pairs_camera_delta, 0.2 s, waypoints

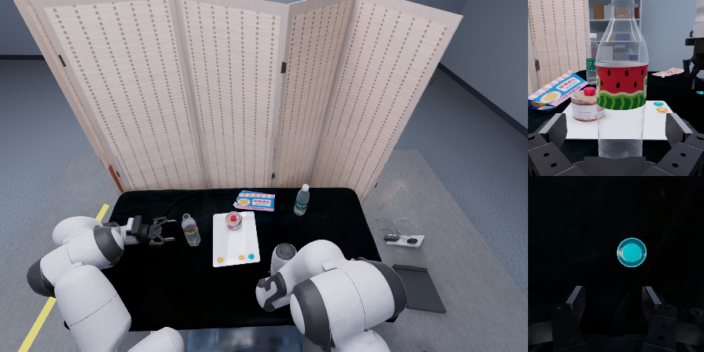R 64 480 1084, -2 69 72, 9 72 -69, 50. L -419 252 1168, 99 -7 15, 15 72 -68, 85. Camera 1156, 4 -69 -72

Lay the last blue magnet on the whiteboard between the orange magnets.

R: position x=+25 y=+7 z=-6 rotation rx=+0.3 ry=-0.4 rz=+0.6 grip=+1 | L: grip=+1
